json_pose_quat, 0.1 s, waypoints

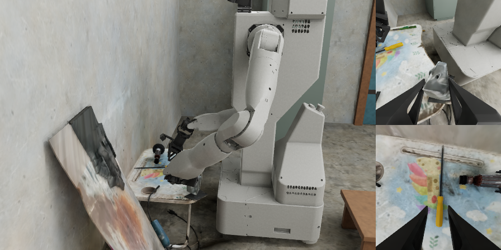R 463 -25 70, 48 12 -87, 19 -98 -3, 42. L 302 238 87, -29 -80 -53, -94 34 1, 50. Camera 94 1791 935, 14 -93 -34, -99 -15 0
{"right": {"position": [0.463, -0.025, 0.070], "rotation": [0.039, -0.963, -0.091, -0.251], "gripper": 0.042}, "left": {"position": [0.302, 0.238, 0.087], "rotation": [0.397, 0.505, -0.715, 0.276], "gripper": 0.050}}

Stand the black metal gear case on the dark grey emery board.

{"right": {"position": [0.465, -0.032, 0.067], "rotation": [0.021, -0.965, -0.078, -0.248]}, "left": {"position": [0.302, 0.238, 0.086], "rotation": [0.396, 0.501, -0.718, 0.277], "gripper": 0.009}}
